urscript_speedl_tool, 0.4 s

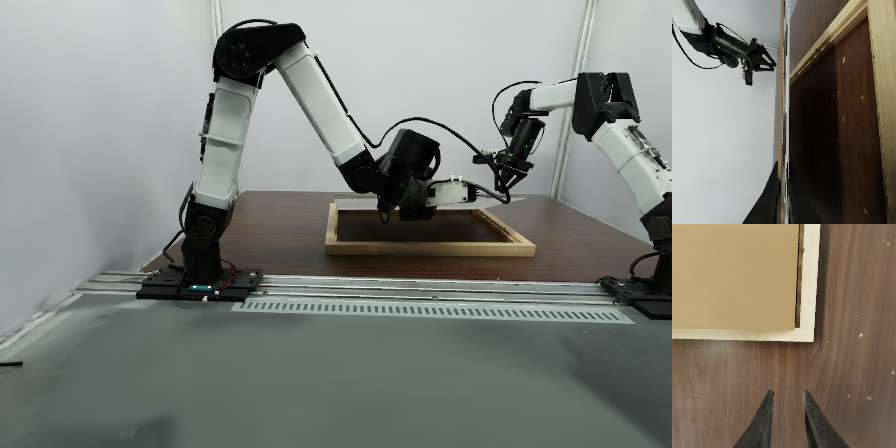R 474 221 1004, -30 95 -1, -1 1 100, 30. L 199 185 743, 53 28 80, 0 94 -33, 8. Camera 303, 0 31 95, 100 0 0

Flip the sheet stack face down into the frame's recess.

speedl(in_tool([0.000, 0.000, 0.000, 0.00, 0.00, 0.00]), a=5) # right
rq_move(174) # right
speedl(in_tool([-0.007, 0.060, 0.011, 0.18, 0.01, 0.11]), a=5) # left
rq_move(255) # left
